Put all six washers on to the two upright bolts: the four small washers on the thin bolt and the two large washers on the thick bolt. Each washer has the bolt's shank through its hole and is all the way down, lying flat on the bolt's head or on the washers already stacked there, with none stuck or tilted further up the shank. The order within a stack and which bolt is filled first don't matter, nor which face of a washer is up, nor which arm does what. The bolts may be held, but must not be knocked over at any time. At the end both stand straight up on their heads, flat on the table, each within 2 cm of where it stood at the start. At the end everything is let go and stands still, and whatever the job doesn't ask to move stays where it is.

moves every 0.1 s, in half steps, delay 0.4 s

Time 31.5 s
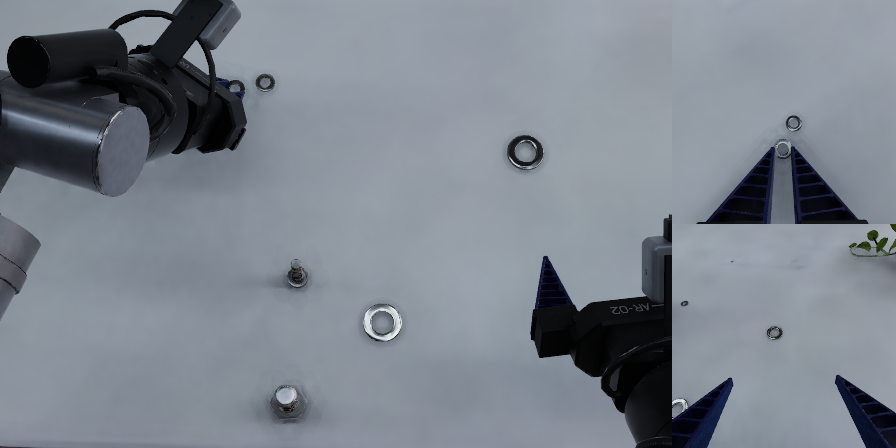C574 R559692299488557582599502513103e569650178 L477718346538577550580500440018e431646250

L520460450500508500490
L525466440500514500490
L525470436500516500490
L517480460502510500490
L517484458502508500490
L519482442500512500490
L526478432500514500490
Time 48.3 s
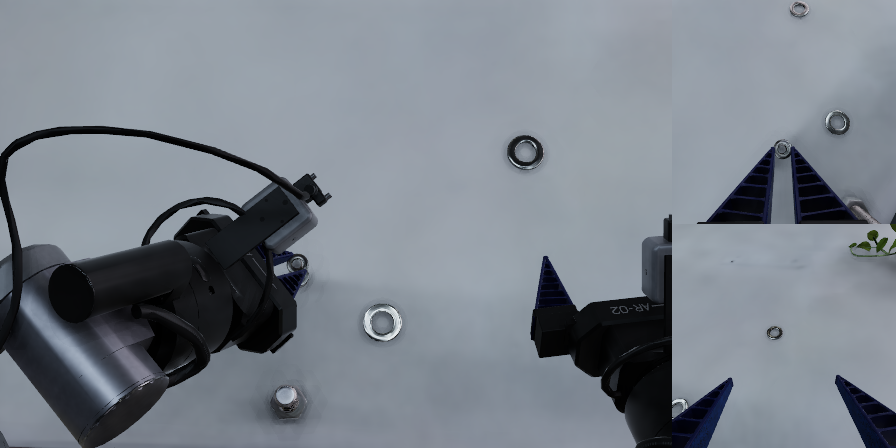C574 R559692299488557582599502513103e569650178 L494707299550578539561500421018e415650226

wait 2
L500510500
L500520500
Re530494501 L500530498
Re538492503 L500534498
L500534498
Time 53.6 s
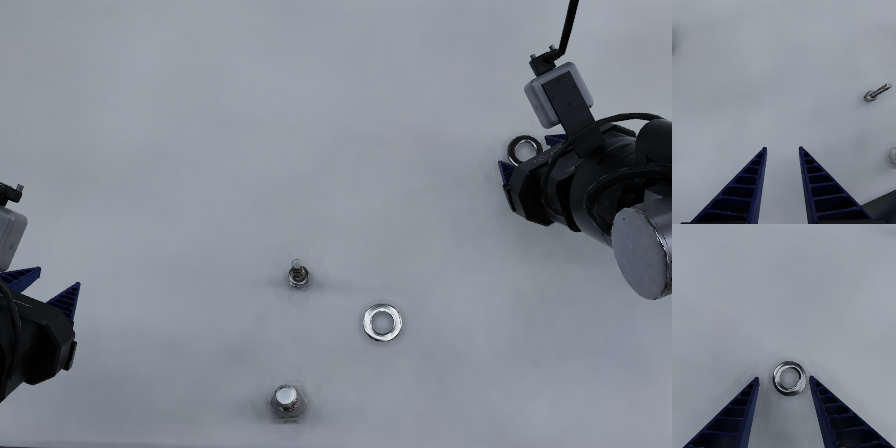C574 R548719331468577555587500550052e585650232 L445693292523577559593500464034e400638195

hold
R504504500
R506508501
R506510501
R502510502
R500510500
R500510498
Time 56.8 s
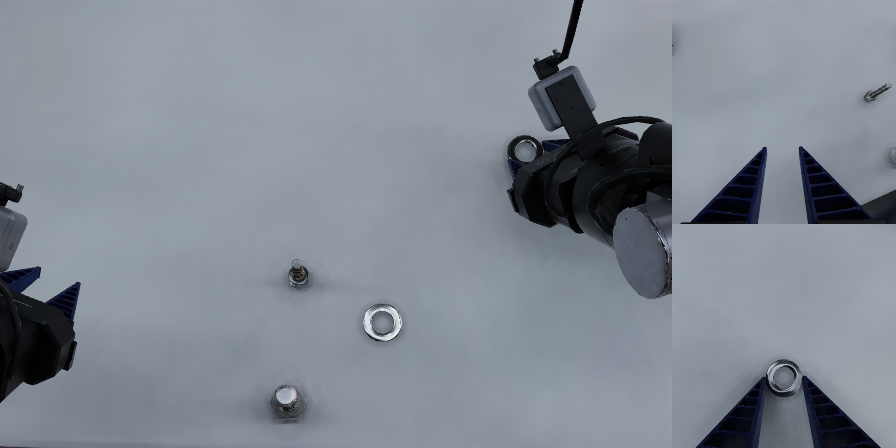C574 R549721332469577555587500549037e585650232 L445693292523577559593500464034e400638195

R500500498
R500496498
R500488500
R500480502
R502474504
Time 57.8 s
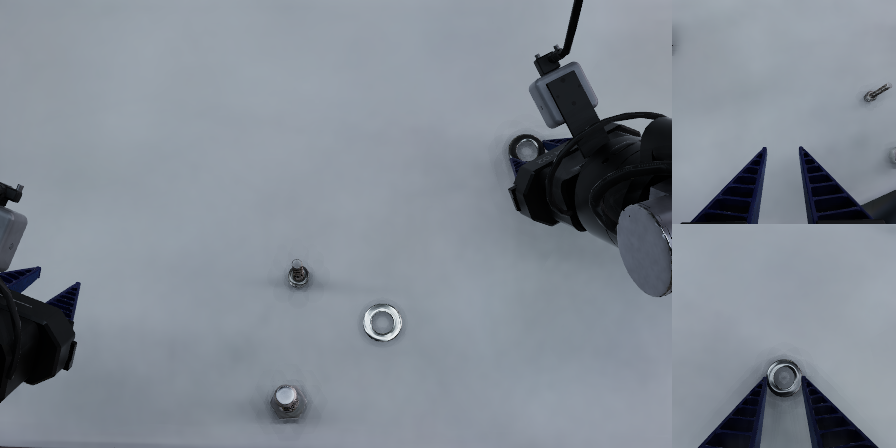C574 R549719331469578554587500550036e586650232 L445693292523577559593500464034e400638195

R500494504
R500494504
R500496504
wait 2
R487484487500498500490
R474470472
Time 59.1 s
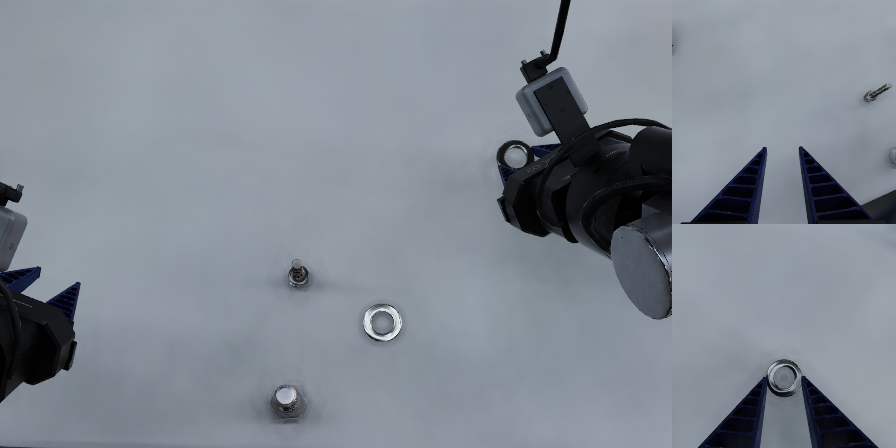C574 R544712325466578553585500553036e587650229 L445693292523577559593500464034e400638195

R447486444498474500490
R447484444498474500490
R447484444500474500490
R449488442500474500490
R467494463500484500490
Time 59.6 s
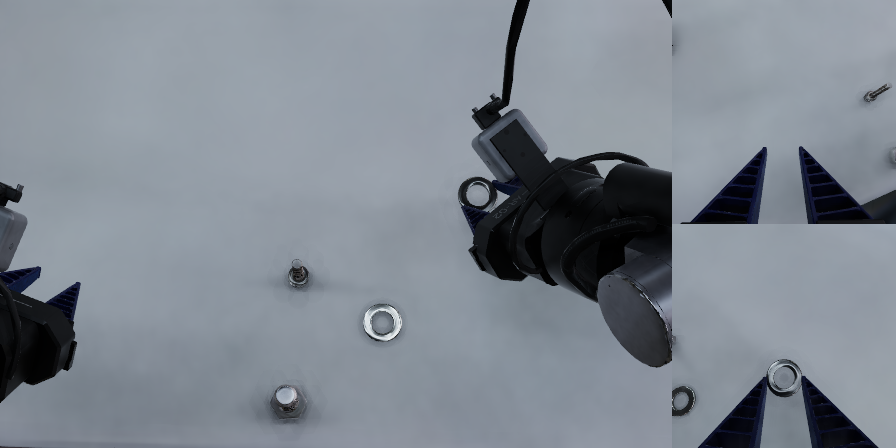C574 R533708315458577547574500567036e590650225 L445693292523577559593500464034e400638195

R467494465500484500490
R458492451498476500490
R447488440498472500490
R469492466500484500490
R467494465500484500490
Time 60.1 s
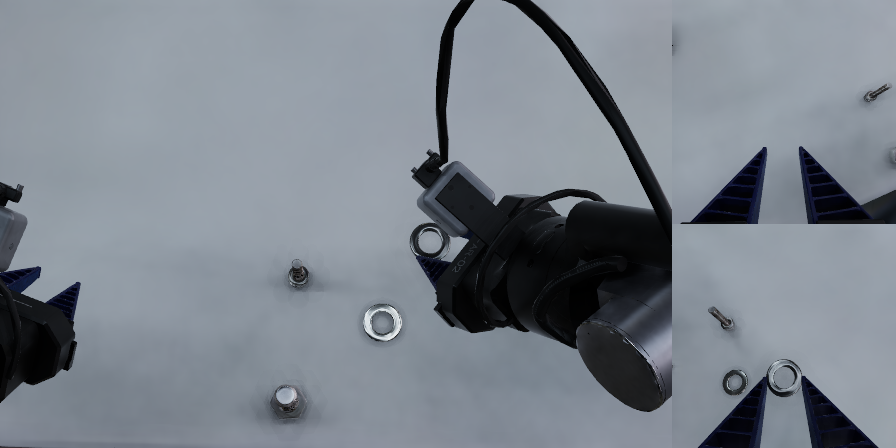C574 R523704303450577539560500580036e591650223 L445693292523577559593500464034e400638195

R458492453500478500490
R447490444500474500490
R447490444500478500490
R447492442500480502490
R463496461500486502490
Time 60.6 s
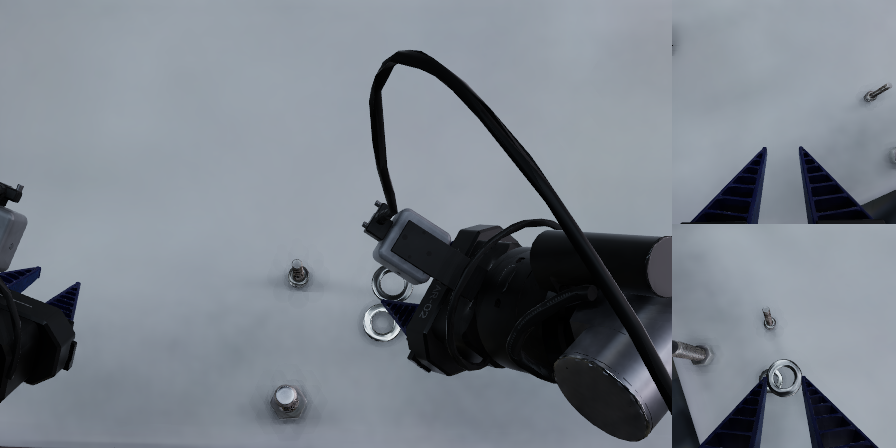C574 R513703293444578529545500589036e591649223 L445693292523577559593500464034e400638195

R471498466498492500490
R467498463
R463496461500496500490
R469500464
R476502472
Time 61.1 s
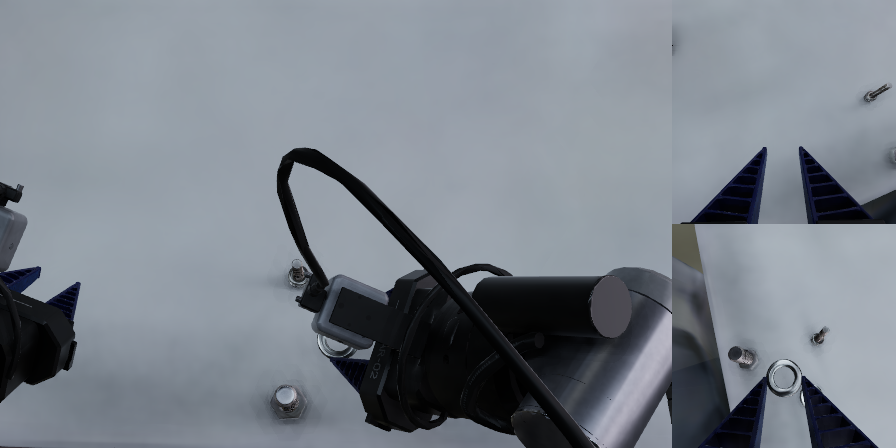C574 R503701281440577520531500595036e589651223 L445693292523577559593500464034e400638195

R478502474
R482502477
R484502481
R487504485
R489506487
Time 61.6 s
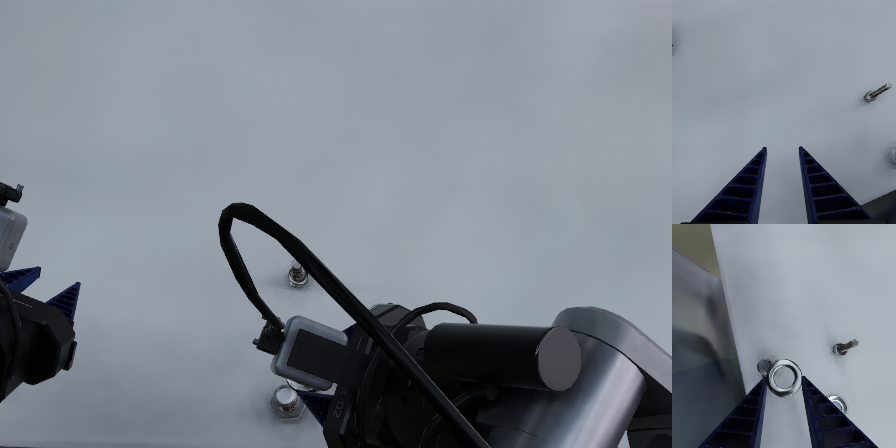C574 R496701274440578519530499596036e585653221 L445693292523577559593500464034e400638195

R491508489
R493510491
R495512492
R498514494
R498508496
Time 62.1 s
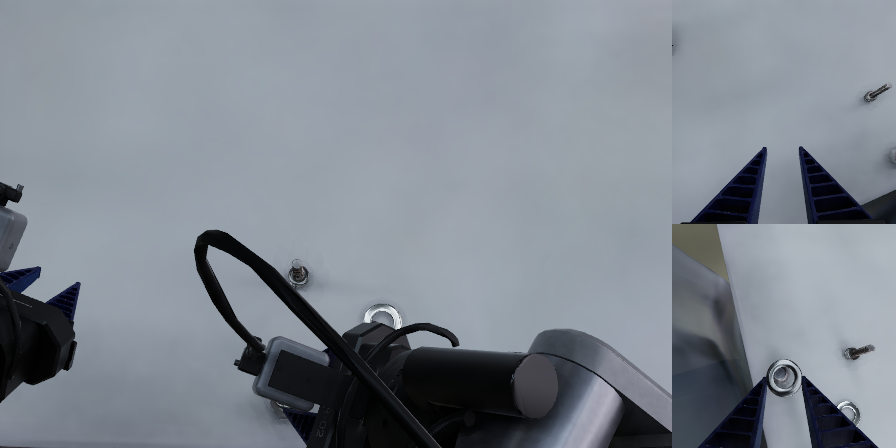C574 R493701271440578519529500596036e583654219 L445693292523577559593500464034e400638195

R498504496
R498502496
R498502496
R498502496
R498500498
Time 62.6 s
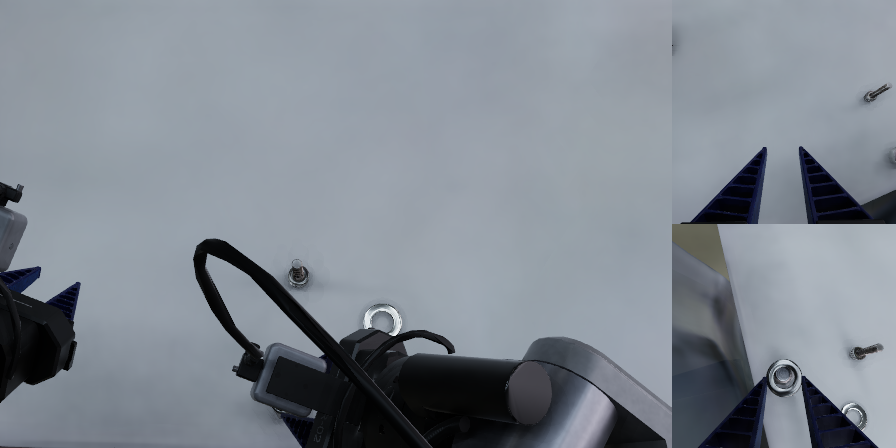C574 R493704270440578519529500596036e583654218 L445693292523577559593500464034e400638195

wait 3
R498502502
R496504502
R496504502
R498504502
R500504502
hold
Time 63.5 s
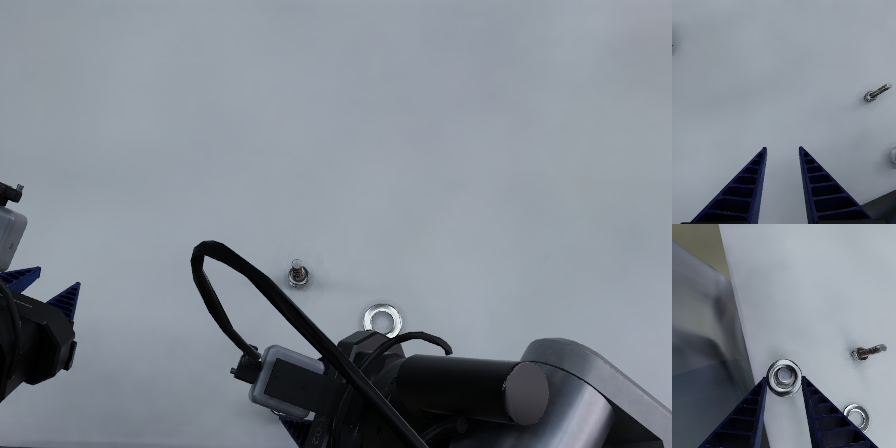C574 R492704270440578518529500596036e583654218 L445693292523577559593500464034e400638195

R500502500
hold
R500502500
R500504500
R500504500
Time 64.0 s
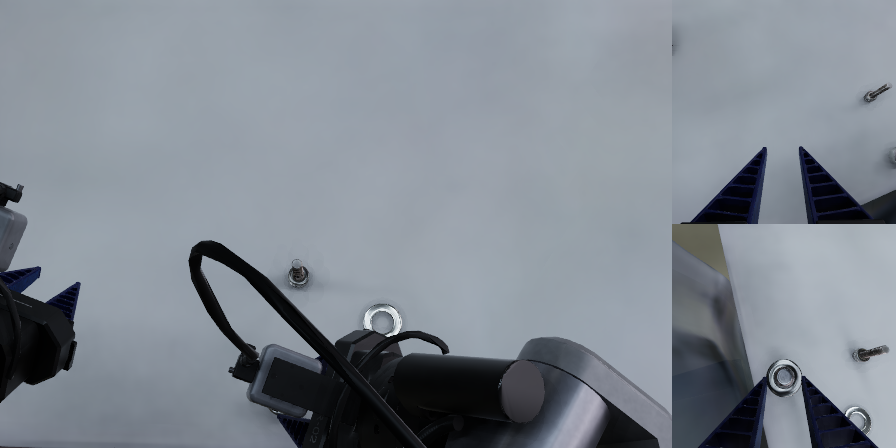C574 R492705270440578518529500596036e582654218 L445693292523577559593500464034e400638195

R500506500
hold
hold
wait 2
R500510498
R500522498
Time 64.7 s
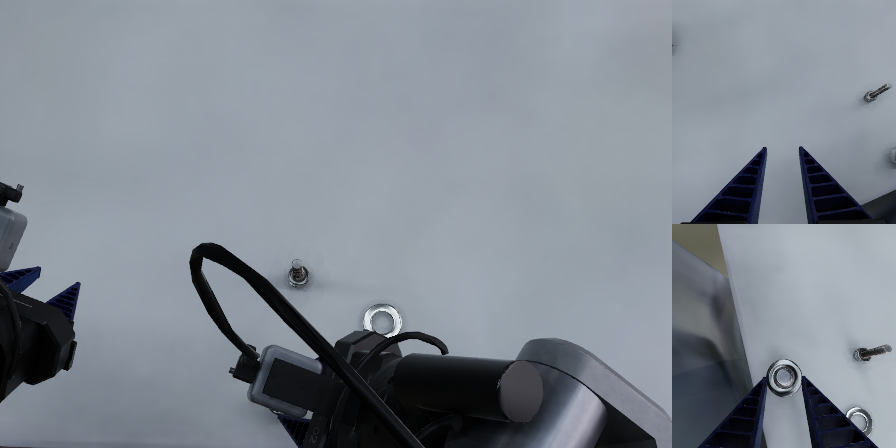C574 R492706270440578518529500596036e582654218 L445693292523577559593500464034e400638195

R500534498
R500538498
R502538498
R502536498
R500526500500500500517
R500516500500500500517
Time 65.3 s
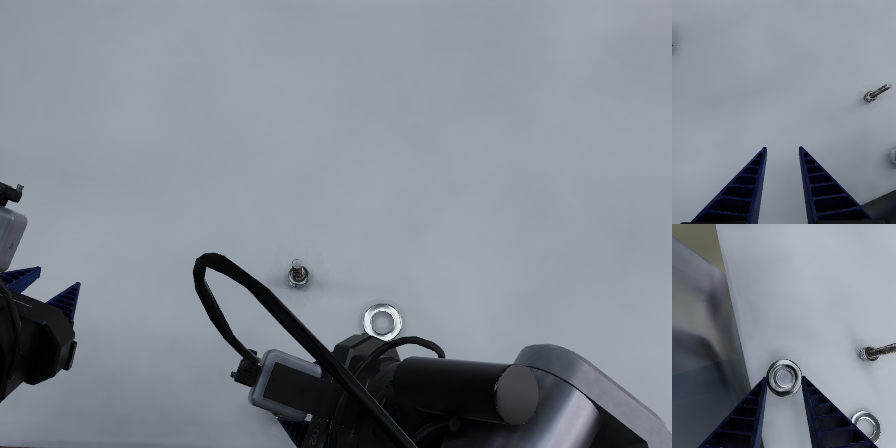C574 R492710270440578519529500596036e582655217 L445693292523577559593500464034e400638195

R500506500500500500515
hold
R514488501
R528474502
R546470522500504500500
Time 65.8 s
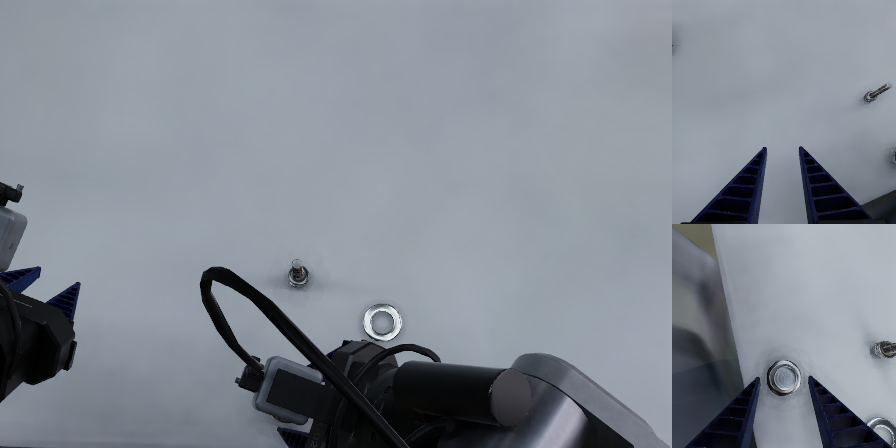C574 R492717270440578519529500596050e582655216 L445693292523577559593500464034e400638195

R553472538500506500500
R543482537
R535490537502516500500
R538496543500530500500
R538500543500532500500
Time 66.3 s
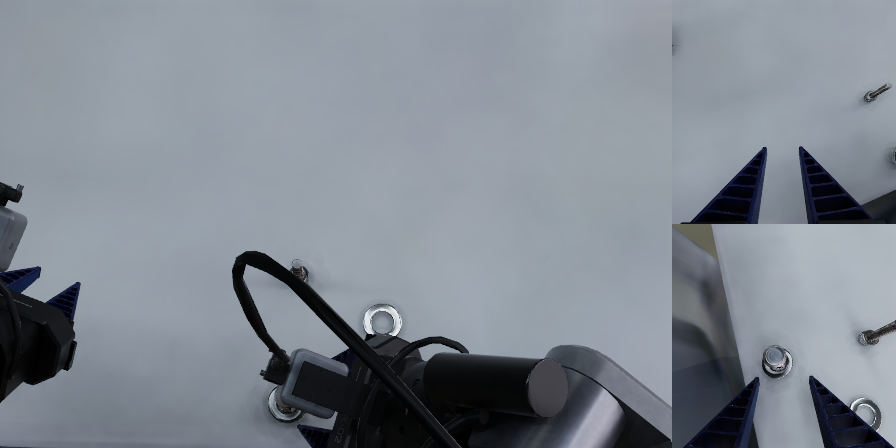C574 R498713272440578518530501595051e586653215 L445693292523577559593500464034e400638195

R529502538500526502500
R525506530500522502500
R522510526500518500500
R516510521500512500500
R514508519500508500500
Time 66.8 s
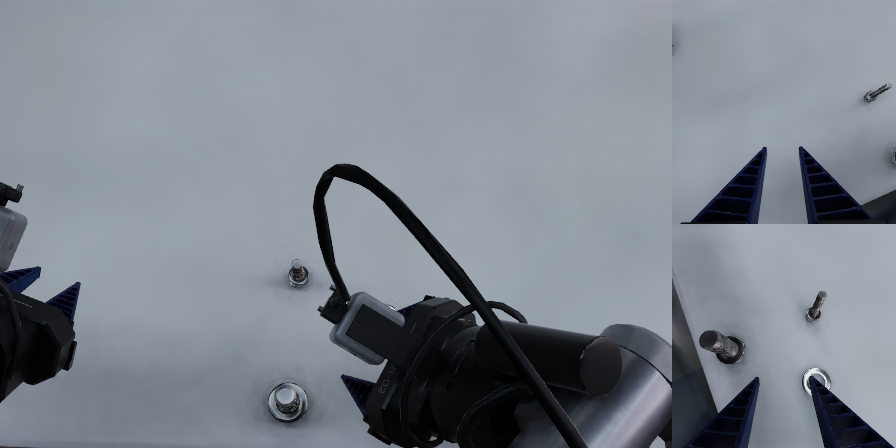C574 R507712281444578529546500589051e588652214 L445693292523577559593500464034e400638195

R513508515
R511508513
R509508513
R507508511
R505508508
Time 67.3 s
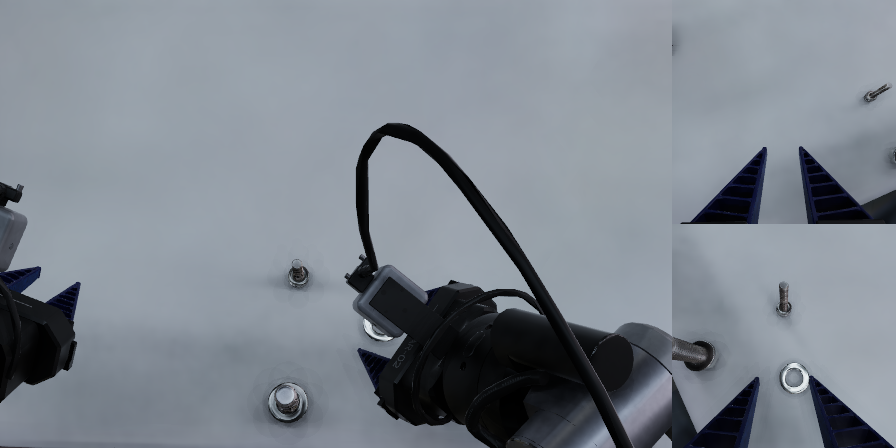C574 R512714287448577536557500582051e587653212 L445693292523577559593500464034e400638195

R504510506
R502510504
R502510502
R500504502
hold
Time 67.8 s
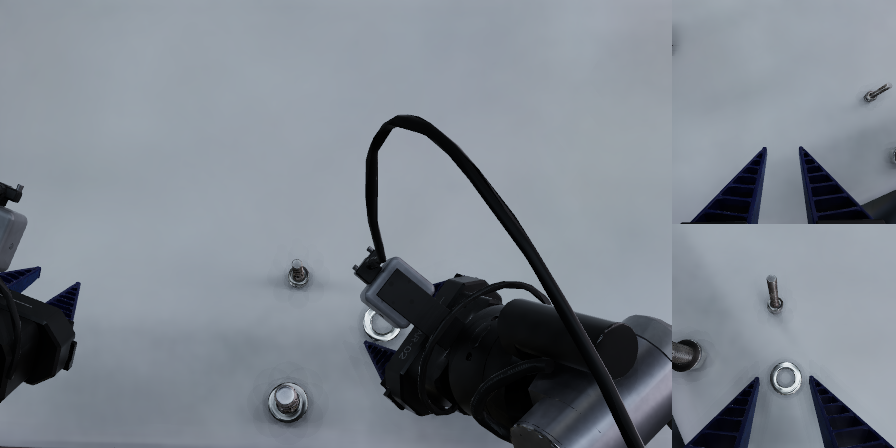C574 R513717289448578536557500582051e587653213 L445693292523577559593500464034e400638195

hold
hold
R498506500
R498514498
R500516498
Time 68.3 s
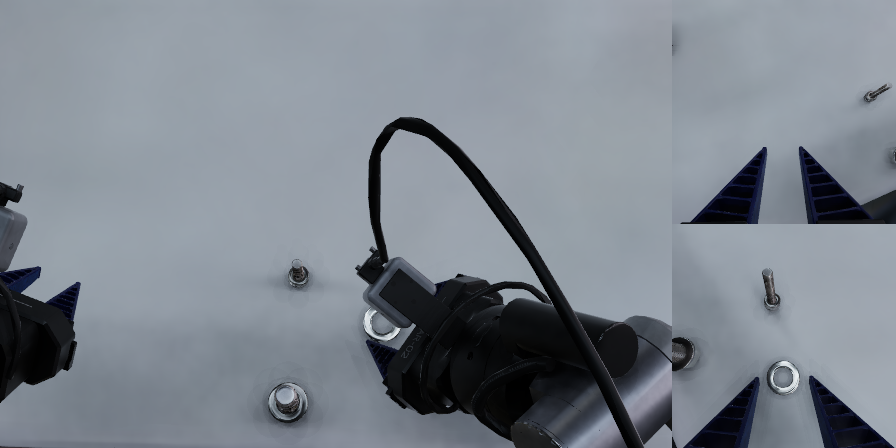C574 R513718289448578536558500582051e587653213 L445693292523577559593500464034e400638195

R500514500
R500510500
R500508498
R500504500500502500460
R500502500500502500460
R502500498500500500461
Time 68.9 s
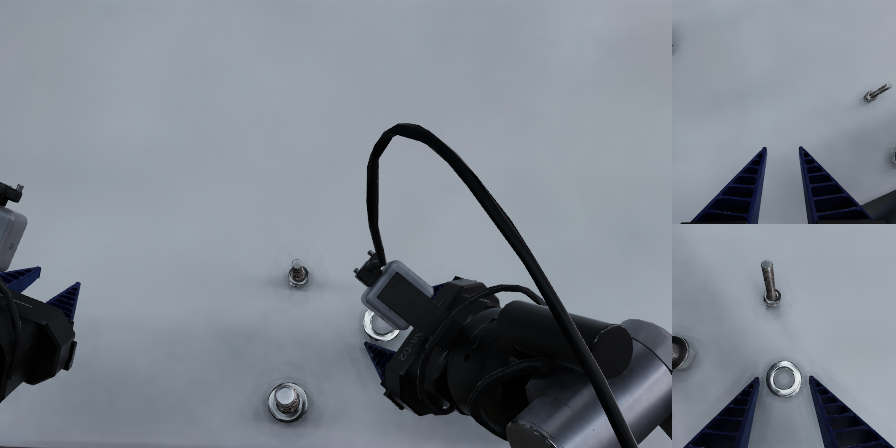C574 R513721289448577536558500582051e586653213 L445693292523577559593500464034e400638195

R502500500500500500465
R502502500500500500465
R502502500500500500465
R502500500
R502496498
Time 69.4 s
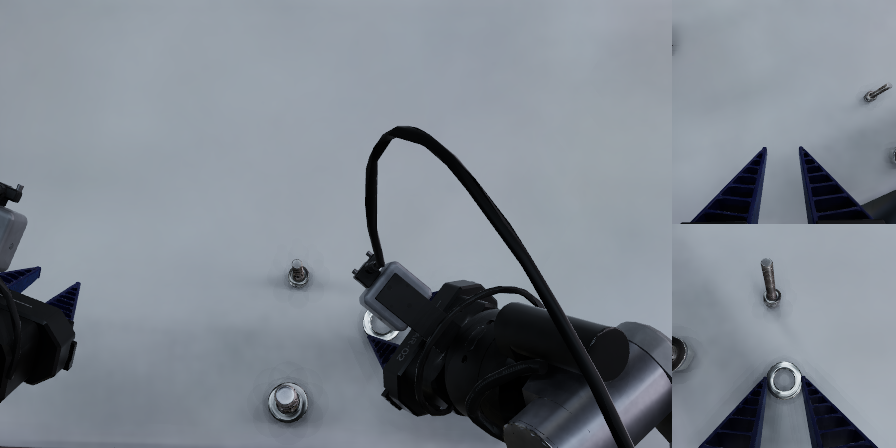C574 R513721289448577537558500581035e586653213 L445693292523577559593500464034e400638195

R502488500
R500480500
R500476504
R500478504
R500486504
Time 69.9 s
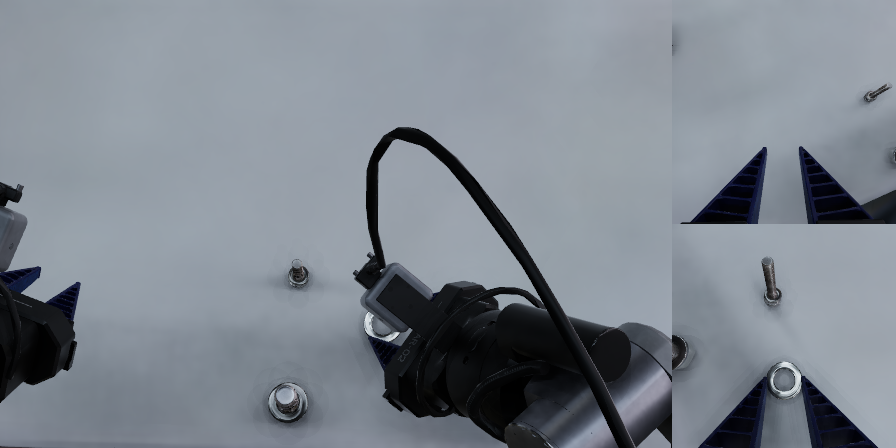C574 R513721289448577537558500582035e586653213 L445693292523577559593500464034e400638195

R500494504
R500498502
R500498504
R500496504
R500496502
